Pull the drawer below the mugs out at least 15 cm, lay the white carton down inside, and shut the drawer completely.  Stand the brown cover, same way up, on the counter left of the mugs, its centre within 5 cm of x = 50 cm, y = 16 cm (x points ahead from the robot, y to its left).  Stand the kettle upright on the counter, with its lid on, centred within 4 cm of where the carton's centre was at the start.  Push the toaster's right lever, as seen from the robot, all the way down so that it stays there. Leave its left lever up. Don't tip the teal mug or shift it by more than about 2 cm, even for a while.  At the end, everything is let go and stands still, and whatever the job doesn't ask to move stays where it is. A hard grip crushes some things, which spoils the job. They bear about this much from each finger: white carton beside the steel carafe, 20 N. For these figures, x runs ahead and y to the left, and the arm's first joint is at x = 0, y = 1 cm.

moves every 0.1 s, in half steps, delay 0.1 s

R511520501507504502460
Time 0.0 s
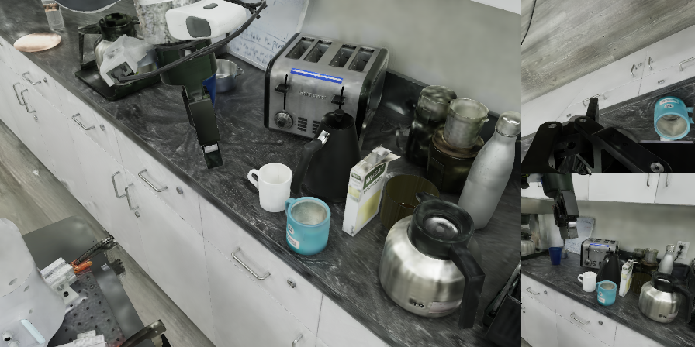C540 R486608383517596480478523595088e360539361

R524540503514508504460
R537562505521514506460
R548578506526518509460
R552582505526518509465
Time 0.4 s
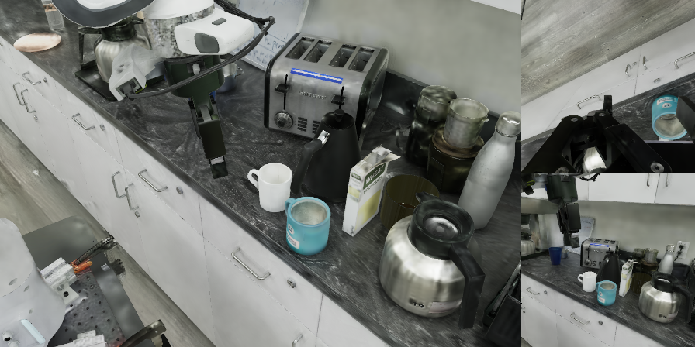C540 R489614383515598486480517597059e363538362

R554584506528520508475
R555584508528520508485
R555582508528520508495
R554584511528518510500
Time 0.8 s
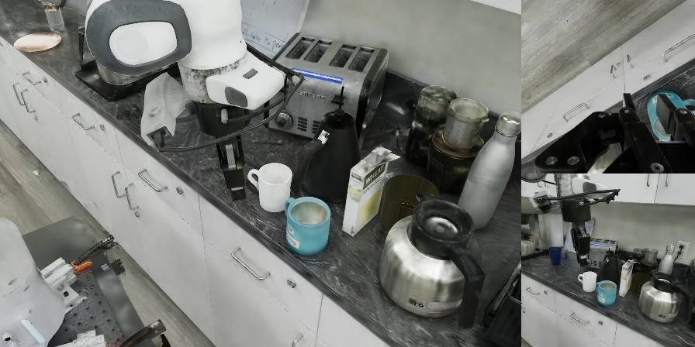C540 R496626384510599498490503599028e374534363

R552586513530516510500
R550584514528516508500
R546584515528516508500
R541586519528516508500
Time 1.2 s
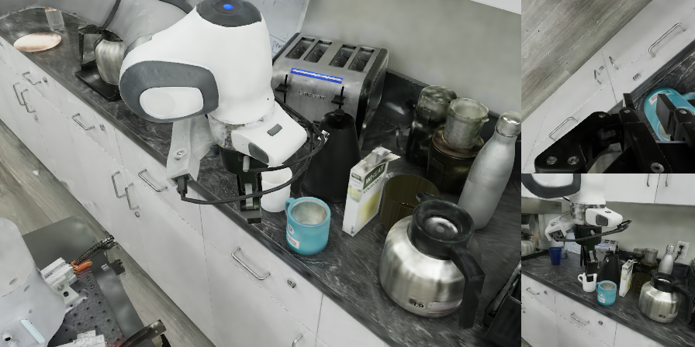C540 R502639385506599512501488599028e386531365

R538580520528514508500
R532584522528516508500
R528586523528516508500
R525582521525514507500
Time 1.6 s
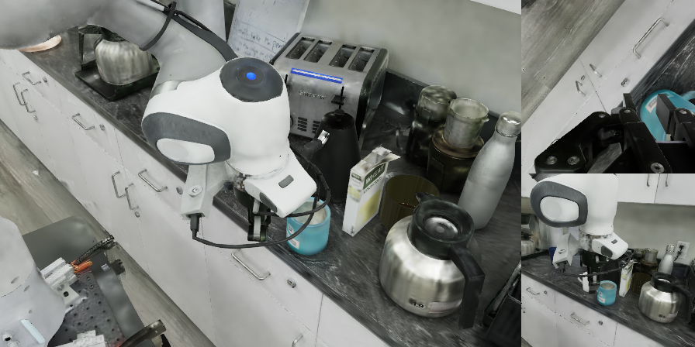C540 R505652388504596527511473596028e399531368

R518584524525514505500
R513586527525516505500
R507586529525516505500
R500588527523516506500
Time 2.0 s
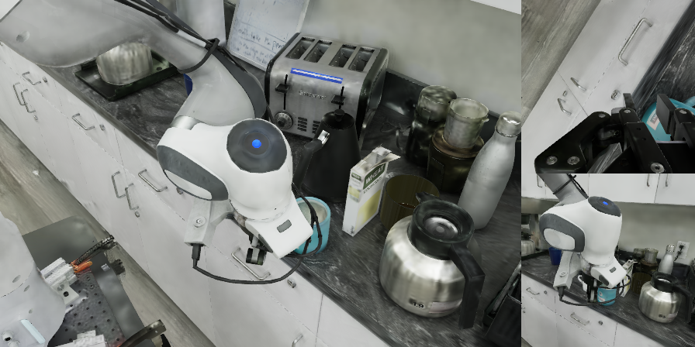C540 R505665393503591541521460589028e410532372

R494588529523514506500
R490588528523514506500
R487588533525514505500
R485586538525514507500
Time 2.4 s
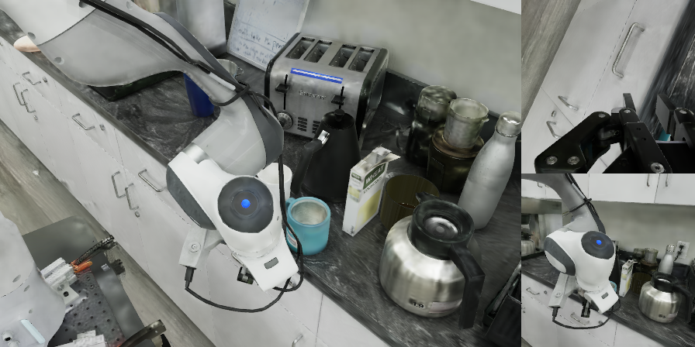C540 R502678397504586551531450581028e422535378

R483586539527514506500
R484586536527514506500
R488586535529514506500
R492586534529514506500
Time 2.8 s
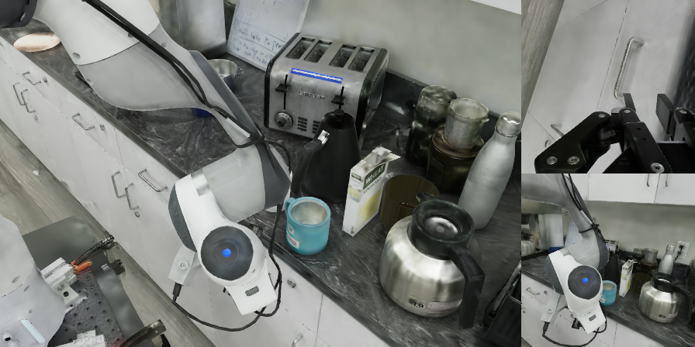C540 R497691403505579562539442571028e433541383

R496582533526514504500
R499576530525514505500
R502566527522512504500
R505554524520510502500
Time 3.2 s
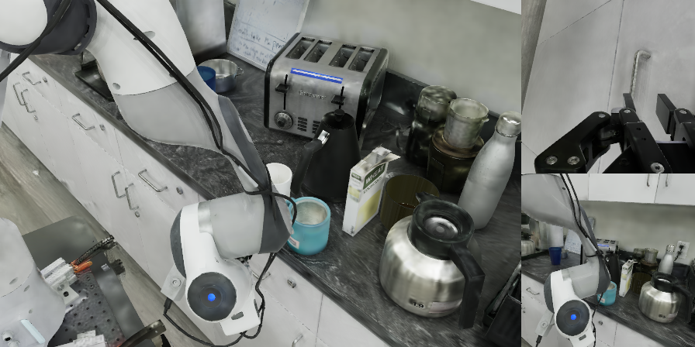C540 R493703408507571570547435560028e444549385

R509538516515508500500
R510530514512506498500
R510524514510506499500
R510520514510506497500
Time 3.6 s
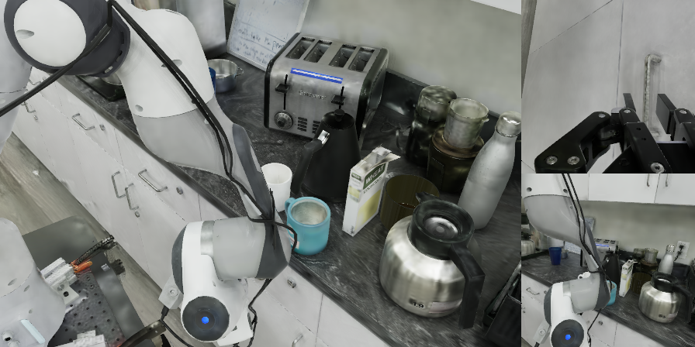C540 R491709410508567574551433554028e451555386

R510518514510506497500
R508518512510504497500
R509518510510504499500
R509518510510504499500
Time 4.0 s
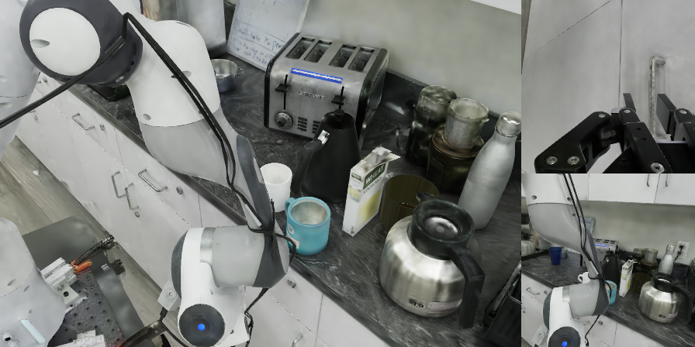C540 R491712412509564576552432551028e454557386

R511512507508504498500
R512508505505504496500
R514504504505502496500
R514500504505502496500
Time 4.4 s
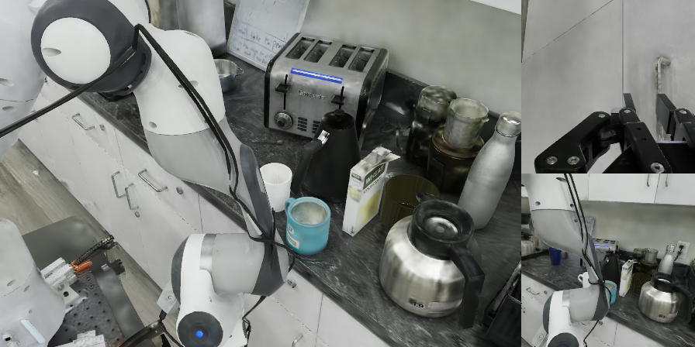C540 R490714412510563577553431550028e456559386

R514498504505502496500
R512498505
R509500503
R507500502
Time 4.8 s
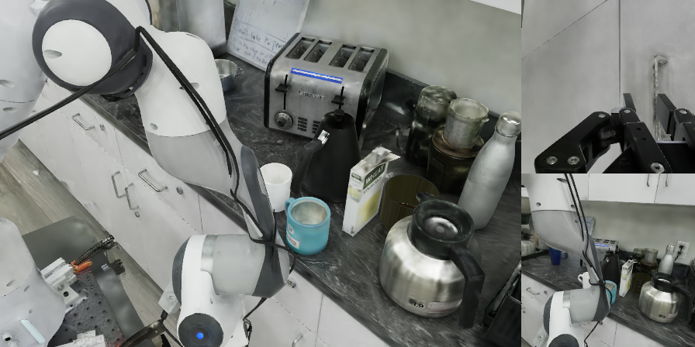C540 R491714412511562578553430548028e456560385

hold
hold
hold
hold
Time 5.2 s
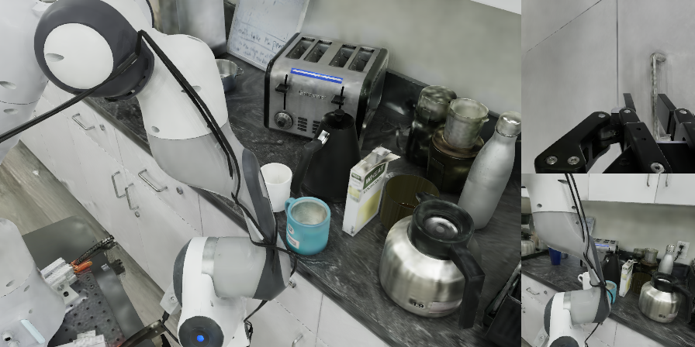C540 R492714413512561578552429548028e457560385

hold
R510504512
R522508523
R531512532
R534516536
R527518527
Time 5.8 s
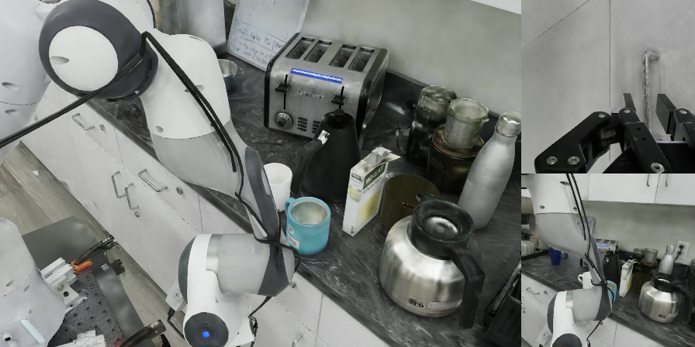C540 R495714416513560579551428547028e457561385

R519518519495500506500
R511516509494500506500
R505512503494500506500
R502510499494502506500
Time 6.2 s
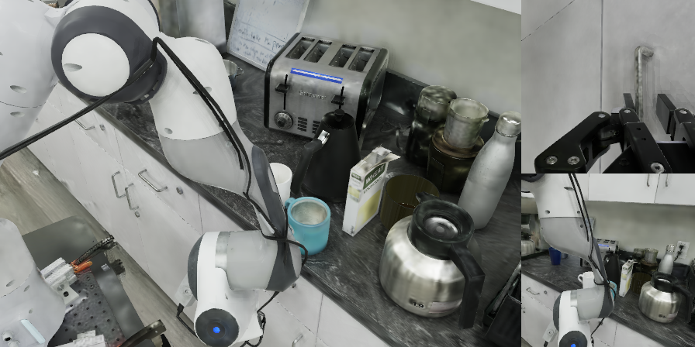C540 R498715419512559580550427546028e459563386

R499508498494502506500
R499506498494502506500
R499506498493502504500
R500506500495500504473
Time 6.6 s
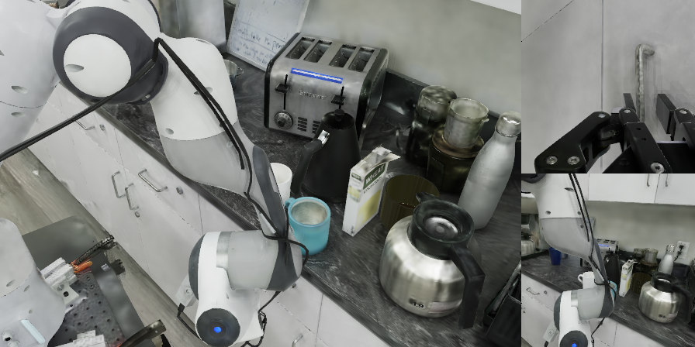C540 R498716419512560579551428546028e459564387

R498502501497500503473
R499500498498500501476
R499498496498500501486
R501496497500500500492
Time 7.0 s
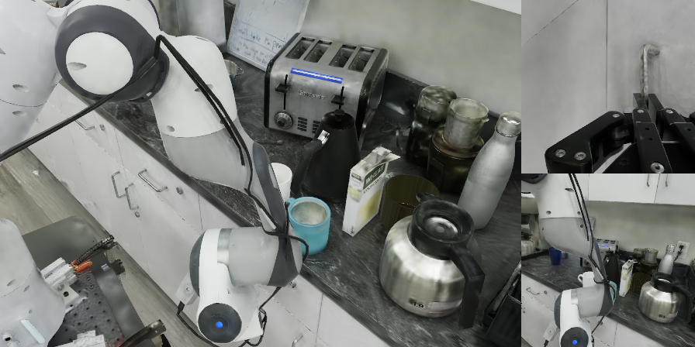C540 R498717419511562578553430548009e458564388

R501496497500500500492
R501496497500500500492
R501496497
R501496497
R501496497
R501496497
R483496480495500506492
R463496463491500511492
R440496443486500515492
R421498426483500518492
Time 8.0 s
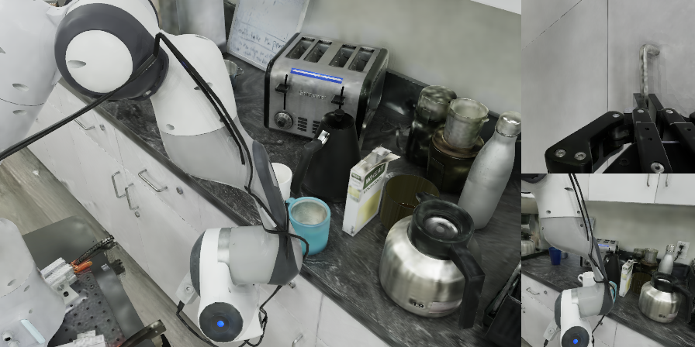C540 R497717418510563577554432549008e458563388

R414498420481500519492
R411498415484500515492
R414496420485500511492
R426496429488502508492
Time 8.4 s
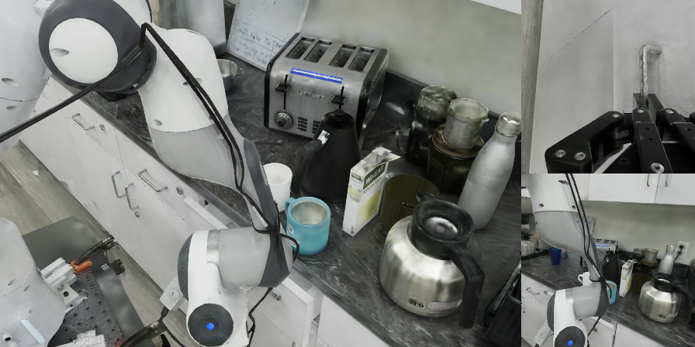C540 R488717410504568573559439553009e456560387

R435496439490500507492
R452496454493500504492
R458496461494500502492
R464496465
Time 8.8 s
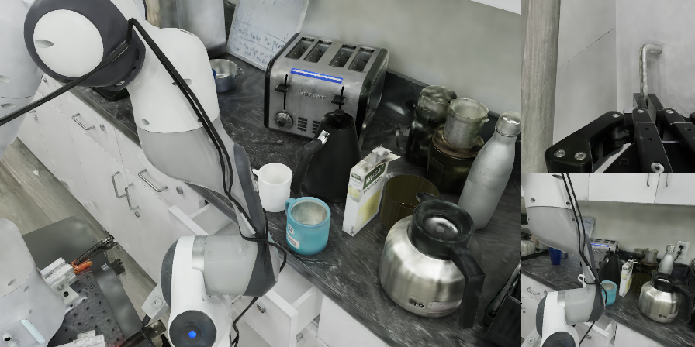C540 R481717404502571571561443555009e454558386

R464496465496498501492
R464496465
R464496465
R464496465496498501492
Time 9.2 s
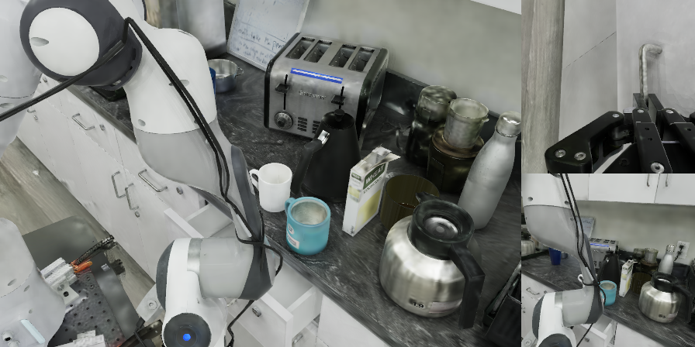C540 R479717402502572570562445555009e454558385

R464496465
R467496468
R473496473
R476496476
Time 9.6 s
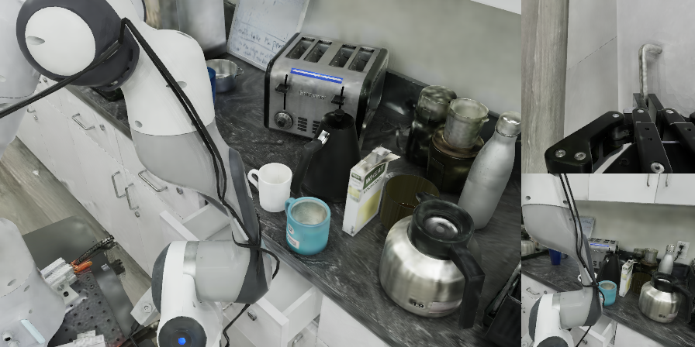C540 R477717400501572569563446556009e454557385

R479496479
R481496479
R481496481
R482496483
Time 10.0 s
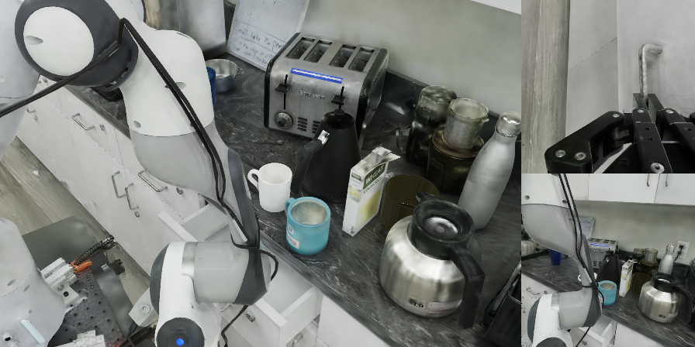C540 R476717399501572569563446556009e454557384

R488496487
R496496493
R503496501
R508496506
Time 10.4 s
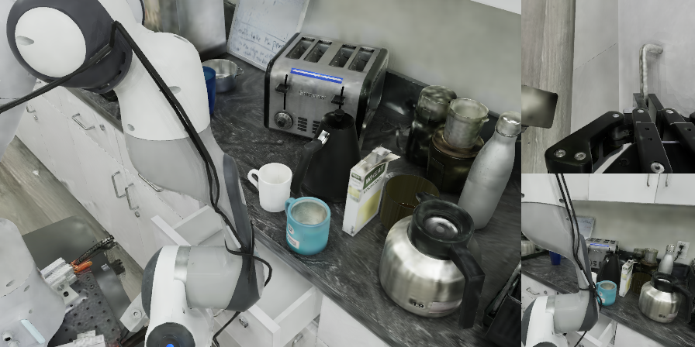C540 R473717396500573568563446557009e453556382

R511496509
R511496509
R511496509
R511496509
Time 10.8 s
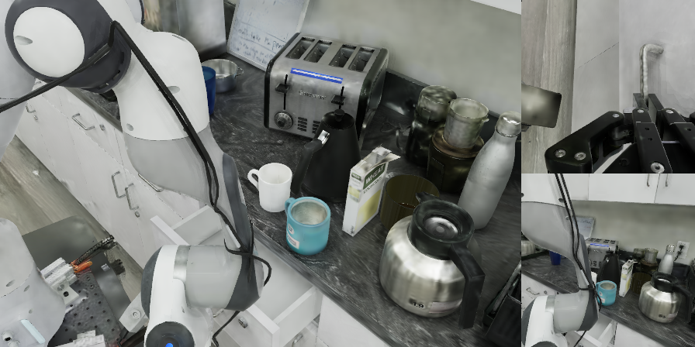C540 R473717396500573568562447557009e453556382

R511496509
R511496509
R511496509
R505496503501500497516
R499498498502502499516
R498478480502502499515
R490464461501502502506
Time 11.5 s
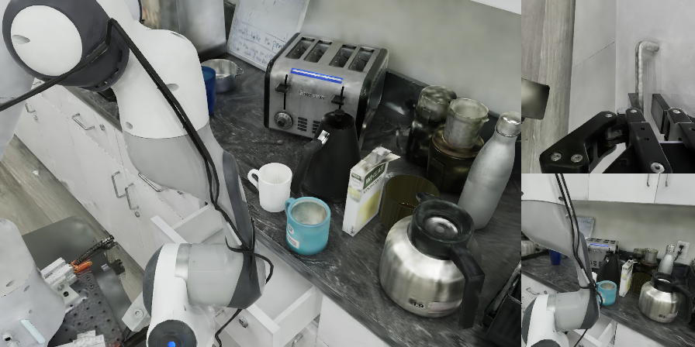C540 R474716396501573568561446558022e452555382

R492442452498502507500
R491426450495504512500
R497406457491506518531
R497398463488506521531
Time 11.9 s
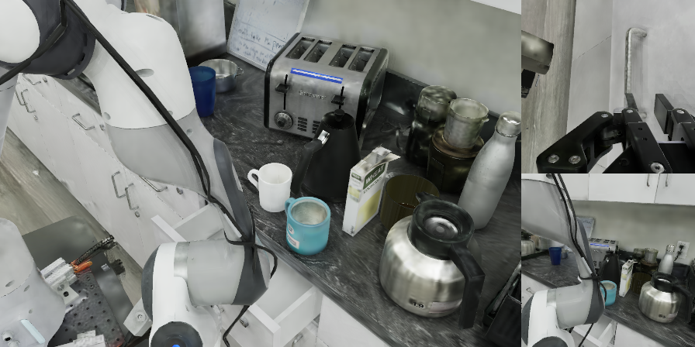C540 R478707389501574567560446559026e446549378

R496408474484504522527
R493422483484504522518
R497448499482504524508
R504470507480504525500
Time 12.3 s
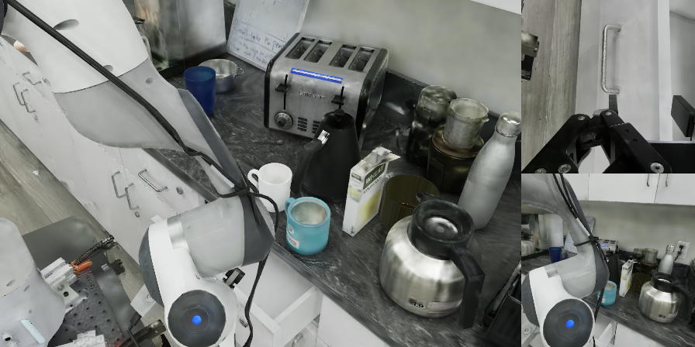C540 R484691383498578562564453561055e431539375

R514498517479504527500
R524518522479504527500
R525544520479502525500
R522566516480502525500
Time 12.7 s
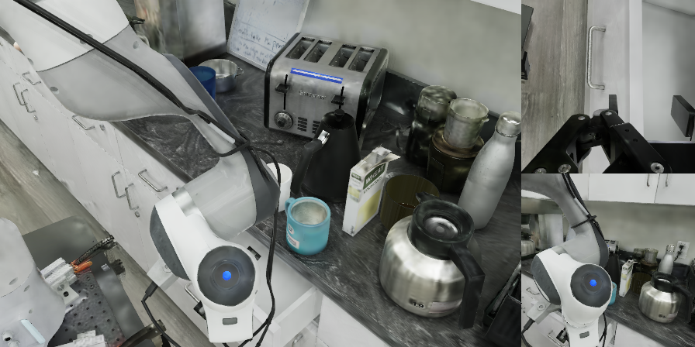C540 R490685386494582557568462563055e426537375

R506592506484500522500
R493610498488500521500
R482614489489500518500
R476612484491500518500
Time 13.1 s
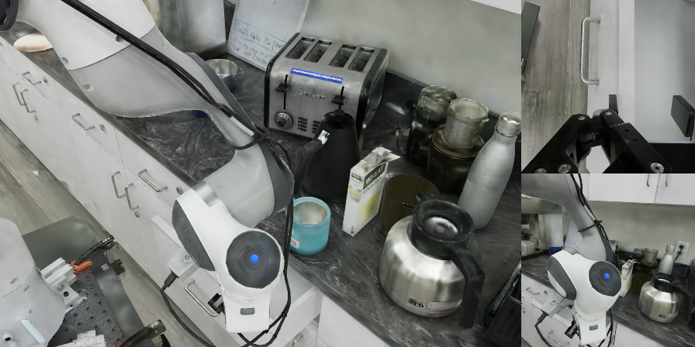C540 R493690389490585552570468564055e432540379

R465594473490500516500
R453576464490500516500
R442558453489500518500
R434544449489500518500
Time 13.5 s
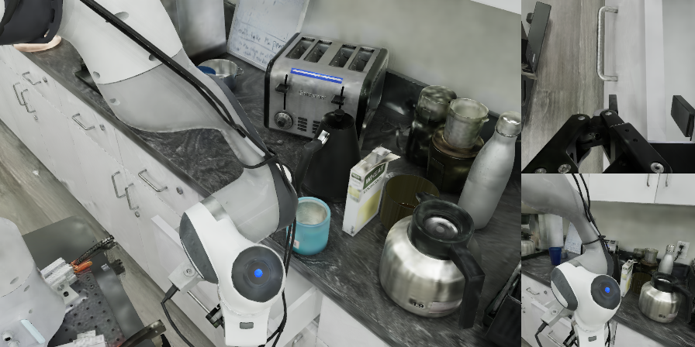C540 R491699386487586549571474565055e439544382

R427538447487498519500
R429536453489500518500
R426534450488500521500
R426534452488502521500
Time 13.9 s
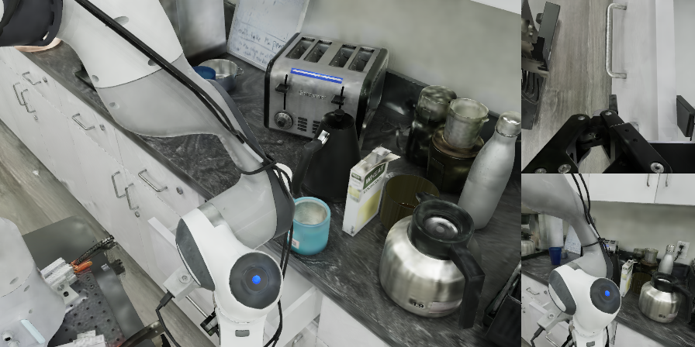C540 R488699382484587547571477566055e439544381

R427534454488502521500
R431532459489502518500
R432532462489502518500
R434530464489502518500
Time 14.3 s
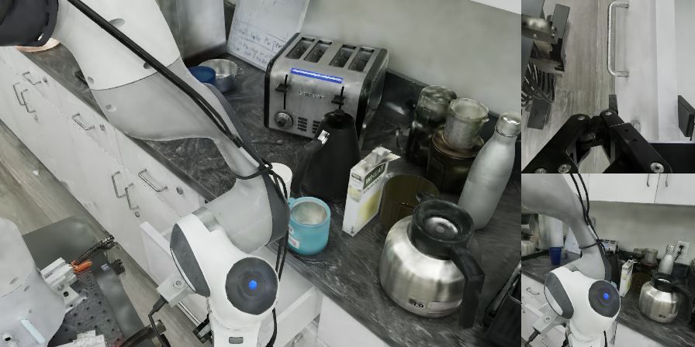C540 R485700379482587545572481567055e439544381

R435530466489502518500
R436528468490500516500
R439528471490500516500
R444528473492500515500
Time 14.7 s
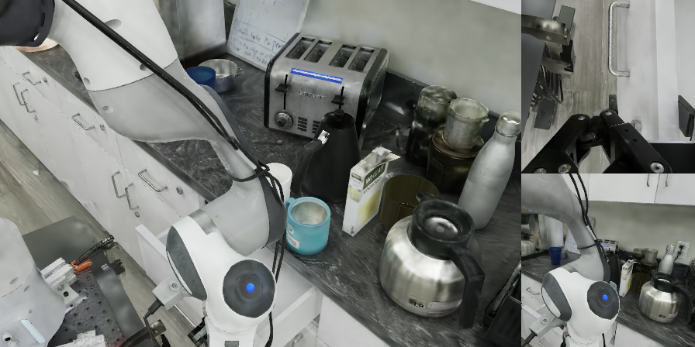C540 R483700377480588544572483567055e438544380

R447528477491502513500
R450528480491502513500
R450528480491502513500
R450528480491502513500
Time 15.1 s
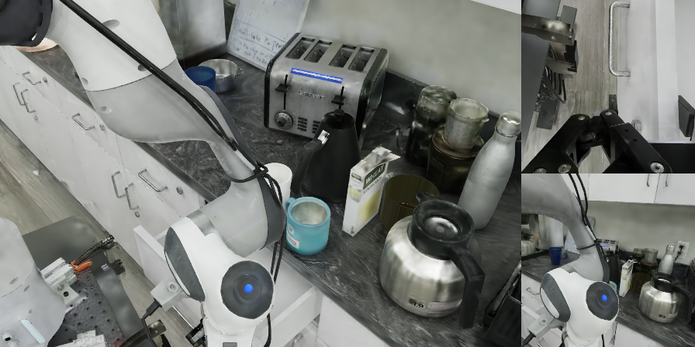C540 R482700376480588544572483567055e438544380

R452528481493500513500
R458526486493498513500
R465524490495498510500
R473522494496498508500
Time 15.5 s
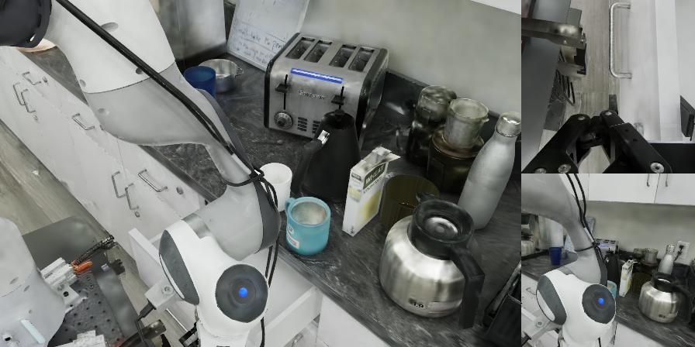C540 R479701374478588542573486566055e438544380

R480518496496498508500
R484516497496498508500
R489512497
R495508497
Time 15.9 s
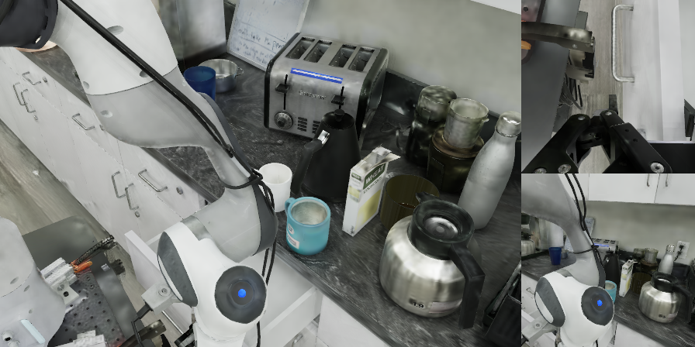C540 R476703374476588541573489567055e439544381

R499504498
R504500499
R506500498
R506500498
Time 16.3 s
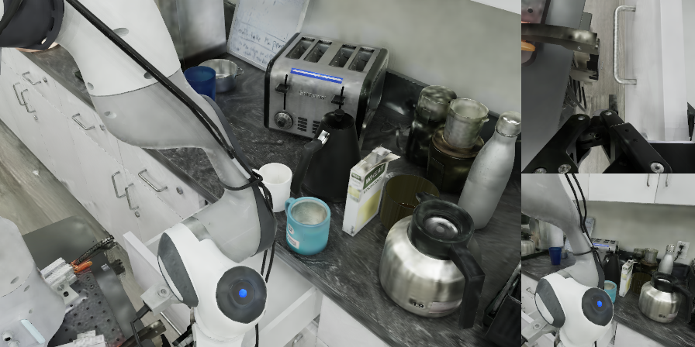C540 R475704374474588540573491568055e440545382

R506500498
R506500498
R506500498
R506500498
R506500498
R504498501
R504498501
hold
R501498504
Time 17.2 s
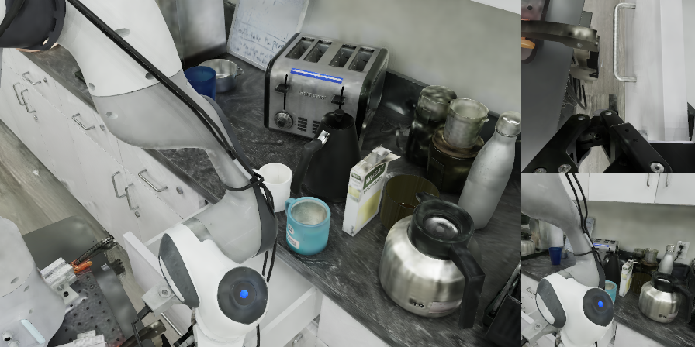C540 R476704373474588540573491568055e440545382

R501498504
R501498504
R507482508
R512466513
R513436515
R513408521
R518382526504492486500
R522368531507484475500
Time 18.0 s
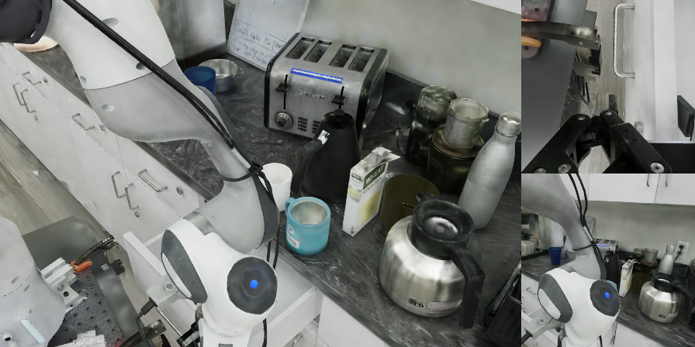C540 R478699372473589537572494569055e436542380

R517382535506476467500
R511400536507470460500
R510426532505468456505
R509444531504464453505
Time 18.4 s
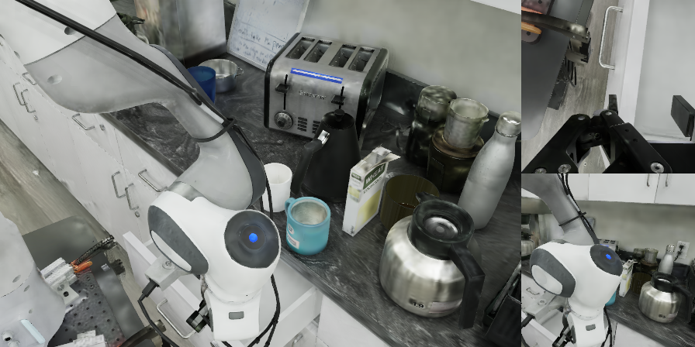C540 R483684373480592534562484577056e421535374

R510456526502460453500
R512460524502458453500
R516460524502458451500
R518460526502458451500
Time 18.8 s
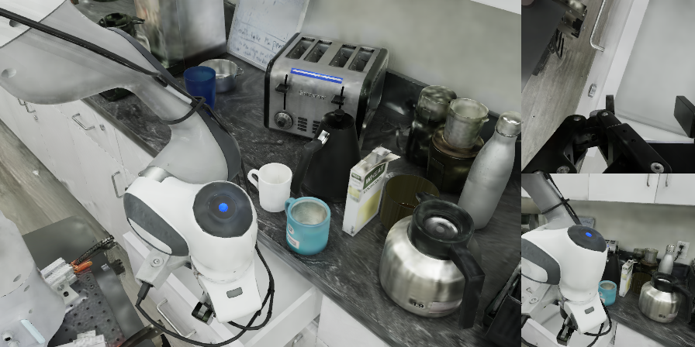C540 R486679374493595532543474587060e410532369

R521458527502458451500
R523458528502458451500
R527456532502458451500
R530456535502458451500
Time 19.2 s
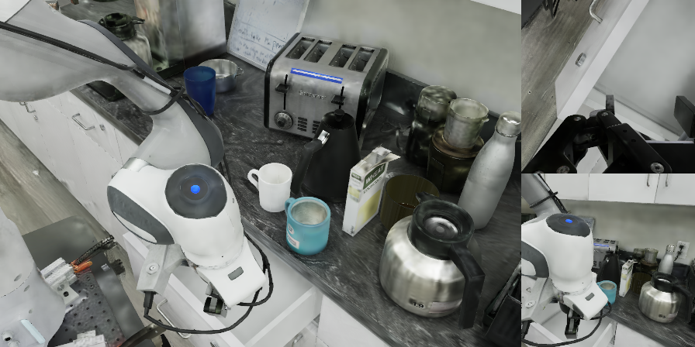C540 R491675375507595530518469593060e404531366

R535454537502458451500
R540454540502458451500
R551452549502460453500
R561452554502460453500
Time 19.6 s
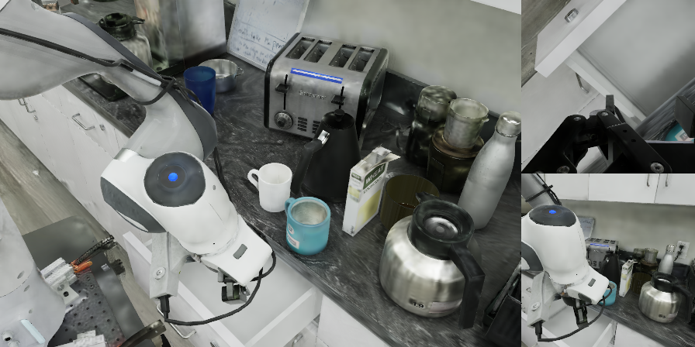C540 R497670379521592532492469595060e400531362

R545462545502470466500
R554462546501472468500
R563460548501474468500
R572458551500474466500
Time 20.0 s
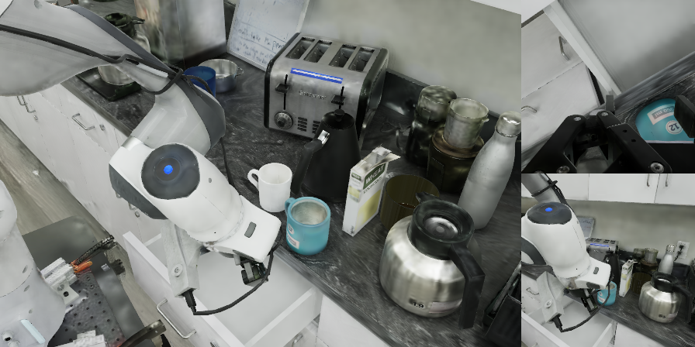C540 R504665385530588536473472592060e401532360

R577458554500472466500e534500521
R581460552498472467500e538500536
R580464549494472468500
R581468550495472470500
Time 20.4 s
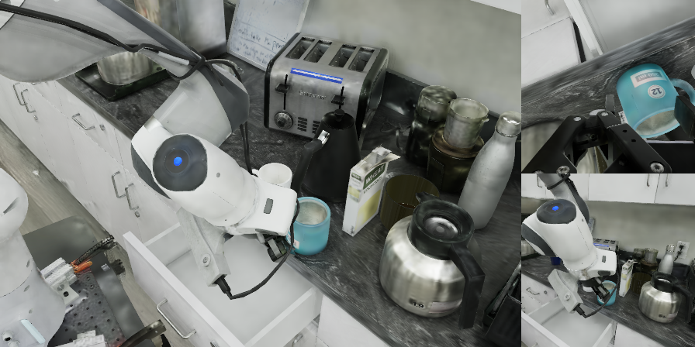C540 R515659393539582541457476587060e405532361

R582468554495472470500
R581470552495472470500
R582474548495472470500
R578480541494474473500
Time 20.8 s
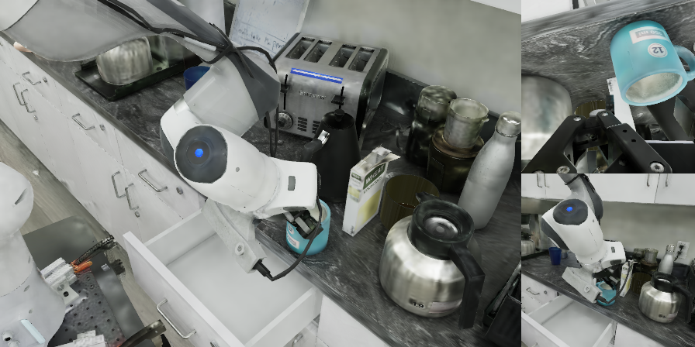C540 R526654401545576547443484581060e411532370

R571486533494478475500
R561490527493482479500
R544496520495488485500
R536498516496490487500
